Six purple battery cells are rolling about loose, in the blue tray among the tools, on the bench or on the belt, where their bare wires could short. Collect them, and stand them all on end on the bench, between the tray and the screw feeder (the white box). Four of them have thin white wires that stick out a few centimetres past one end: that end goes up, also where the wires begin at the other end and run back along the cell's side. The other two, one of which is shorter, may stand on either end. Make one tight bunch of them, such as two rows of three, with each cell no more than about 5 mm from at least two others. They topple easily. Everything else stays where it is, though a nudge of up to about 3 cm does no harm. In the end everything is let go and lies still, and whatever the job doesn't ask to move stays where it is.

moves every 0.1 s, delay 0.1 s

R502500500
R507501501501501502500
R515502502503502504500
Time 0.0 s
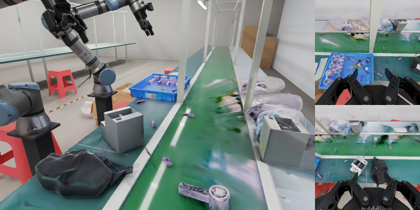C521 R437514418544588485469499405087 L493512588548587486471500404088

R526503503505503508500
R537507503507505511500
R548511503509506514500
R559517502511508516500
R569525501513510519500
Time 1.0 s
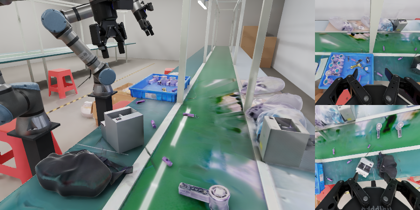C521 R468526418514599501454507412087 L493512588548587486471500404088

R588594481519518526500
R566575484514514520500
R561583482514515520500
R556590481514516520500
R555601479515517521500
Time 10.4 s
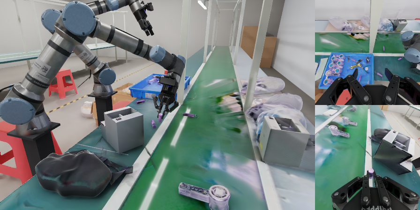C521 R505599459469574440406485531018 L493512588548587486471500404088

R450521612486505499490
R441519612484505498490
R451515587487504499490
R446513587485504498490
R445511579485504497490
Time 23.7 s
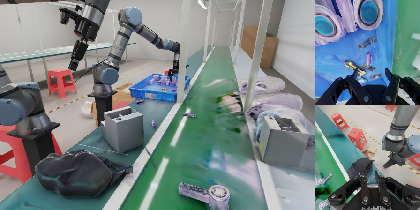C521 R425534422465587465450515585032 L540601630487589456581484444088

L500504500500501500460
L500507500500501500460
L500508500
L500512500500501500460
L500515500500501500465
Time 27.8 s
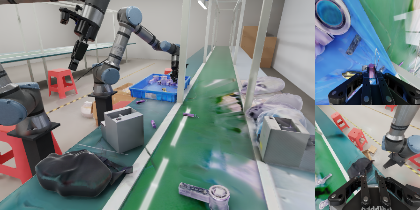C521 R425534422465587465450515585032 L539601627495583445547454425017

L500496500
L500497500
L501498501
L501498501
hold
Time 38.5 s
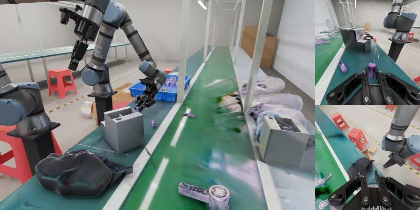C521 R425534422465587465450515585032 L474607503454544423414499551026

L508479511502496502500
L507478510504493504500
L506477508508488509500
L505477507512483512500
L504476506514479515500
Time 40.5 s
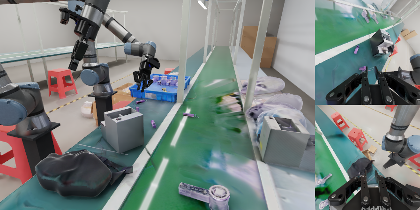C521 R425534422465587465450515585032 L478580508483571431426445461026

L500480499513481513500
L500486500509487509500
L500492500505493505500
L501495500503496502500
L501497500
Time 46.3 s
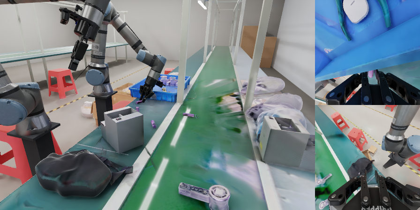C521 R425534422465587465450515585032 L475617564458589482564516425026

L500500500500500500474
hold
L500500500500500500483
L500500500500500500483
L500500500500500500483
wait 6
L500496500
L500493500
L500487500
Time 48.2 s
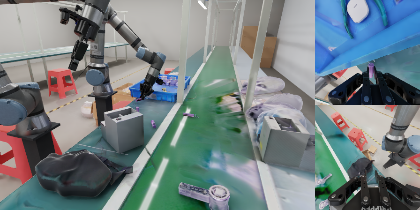C521 R425534422465587465450515585032 L475612563459589482563513423017

L501476499490520482490
L502476499489522479490
L502476498488523478490
L501475498488523478490
L501475498488523478490
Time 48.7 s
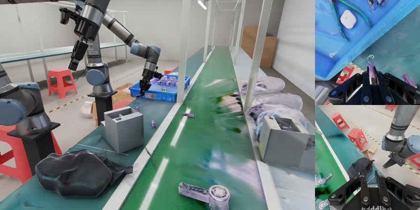C521 R425534422465587465450515585032 L476605563472594480546494412017

L501475497488524477490
L501475497488524477490
L501476496488524477490
L501476496488524477490
L501476496488524477490
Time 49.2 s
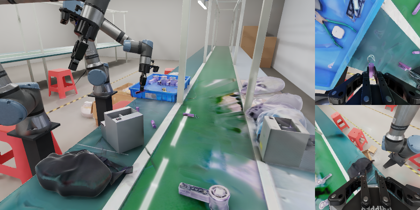C521 R425534422465587465450515585032 L476597562488595472519474405017

L501475495488523477490
L501475495488523477490
L501475494488523478490
L501476493488524478490
L501476492488524478490
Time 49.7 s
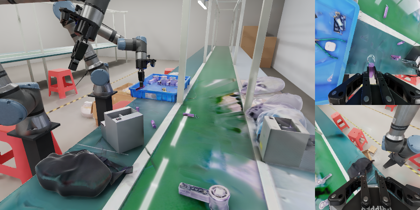C521 R425534422465587465450515585032 L476590560502592461488461409017

L500476491488524478490
L500476490488523477490
L500477489488523477490
L500477488488523477490
L499478487488523477490
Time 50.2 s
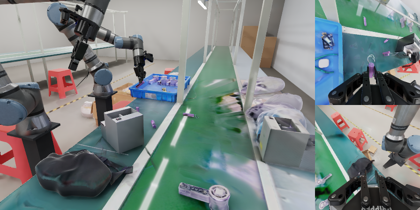C521 R425534422465587465450515585032 L476582557511584447457456421017

L499483490491518483490
L500488493494512488490
L500493496497507493490
L500497499498503497490
hold
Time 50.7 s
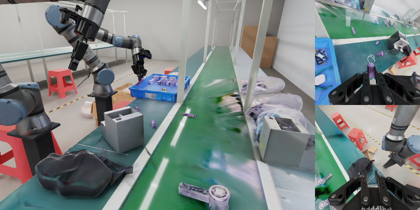C521 R425534422465587465450515585032 L476578555515577438438459434017

hold
hold
hold
hold
hold
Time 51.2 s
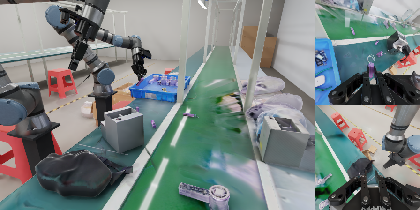C521 R425534422465587465450515585032 L476578555515576437437458435017

L502502498500502499490
L505507492498506496490
L509515483496512491490
L512525472492519486490
L512535460489525481490
L508542450486530476490
L501547442484533473490
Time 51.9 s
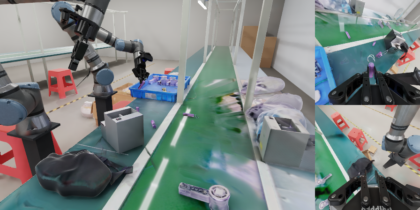C521 R425534422465587465450515585032 L479583549513571431424462447017

L492548436483534470490
L483546435482533469490
L476541437483530470490
L471534443484526472490
L471526452486521476490
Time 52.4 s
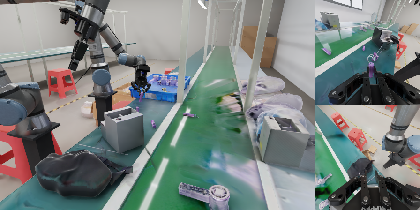C521 R425534422465587465450515585032 L477597531506554416403482482017

L475518464489515482490
L482511477493509488490
L489506486496505493490
L494503493498503497490
L496502496
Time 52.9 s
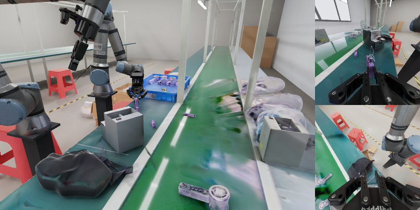C521 R425534422465587465450515585032 L470602521502545411400499498017

L498501498
L498501499
hold
hold
hold
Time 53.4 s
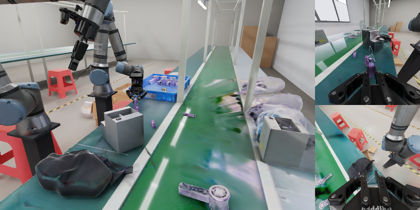C521 R425534422465587465450515585032 L470602520501544410400500499017

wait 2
L501502495
L502505490
L502507484
L502508481
L502508478
L502508477
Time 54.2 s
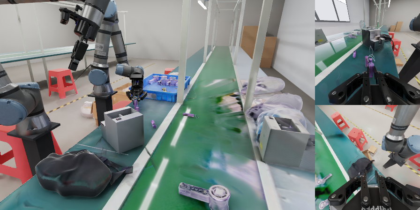C521 R425534422465587465450515585032 L470604517500544410400499499017

L501507477
L501506476
L500505478
L500504480
L500503483
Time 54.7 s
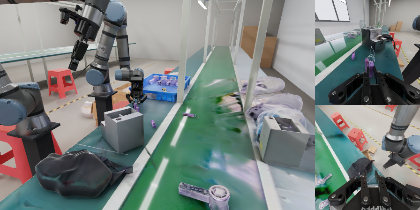C521 R425534422465587465450515585032 L470606510501544410400499499017

L500502486
L500501491
L500500494
L500500497
hold
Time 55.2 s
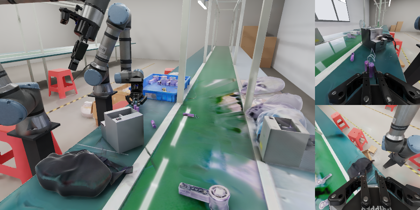C521 R425534422465587465450515585032 L470607506501544410400499499017

hold
hold
L500502500
L500503500
L500503500
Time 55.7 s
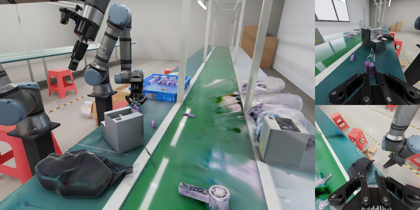C521 R425534422465587465450515585032 L470607506501544410400499499017

L500503500
hold
hold
L500500500500500500514
L500500500500500500509
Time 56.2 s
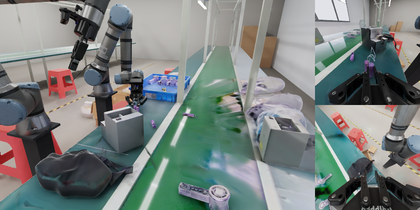C521 R425534422465587465450515585032 L470608506501544410400500499017

L500500500500500500509
L500500500500500500509
L500499503500500500508
L500498506
L500495510
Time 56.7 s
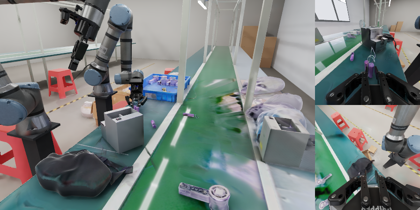C521 R425534422465587465450515585032 L470608506501544410400500499026

L500491514
L500488515
L499485515
L499483514501503497500
L499482513503506494500
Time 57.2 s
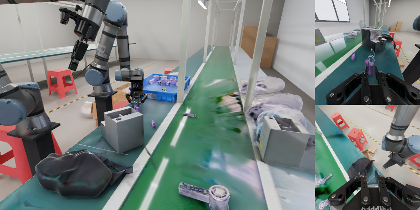C521 R425534422465587465450515585032 L470605510500544410400500499026

L499481512506511488500
L499480511508516484500
L499479510510519481500
L499479510511522479500
L498478509511523478500
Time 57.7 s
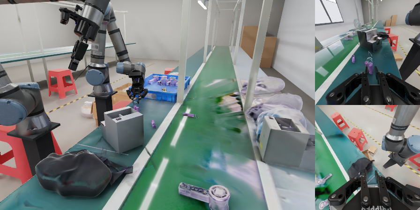C521 R425534422465587465450515585032 L470599513496550413401512512026

L498478508512524477500
L498478508512524477500
L498478508512524477500
L499478507512524477500
L499478507512523477500
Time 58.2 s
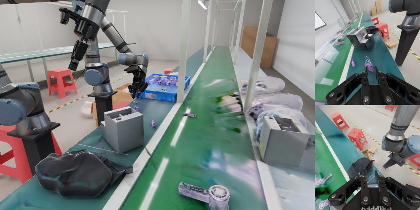C521 R425534422465587465450515585032 L470593516489562422413531537026

L499478507512523477500
L499478507512523477500
L499478507512524477500
L500478507512524478500
L500478506512524478500
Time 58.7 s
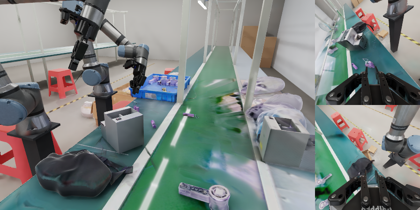C521 R425534422465587465450515585032 L470586517487573433434544561026

L500477506512524478500
L500483505509518483500
L500488504506512488500
L500493502504507493500
L500496501502503496500
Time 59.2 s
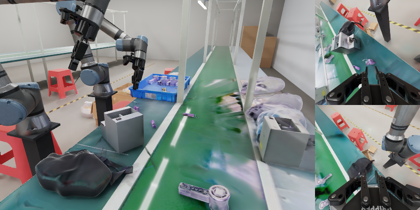C521 R425534422465587465450515585032 L470581519490582444458548577026

L500498501
hold
hold
hold
hold
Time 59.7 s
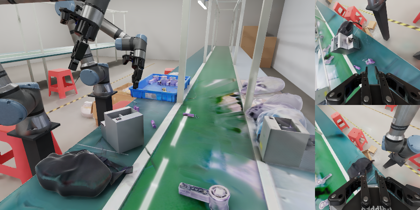C521 R425534422465587465450515585032 L470580519491583445461548579026

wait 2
L500501501
L503502504500501499500
L506503509500502498500
L511504516500503496500
L515506524500504494500
L519508531501505491500
L523509539501506489500
L525511545502507487500
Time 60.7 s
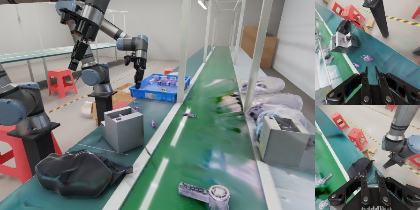C521 R425534422465587465450515585032 L474581525494584445466550580026

L527512552503508485500
L528513558503509484500
L528514564504510483500
L526515569505511483500
L524516573506512482500
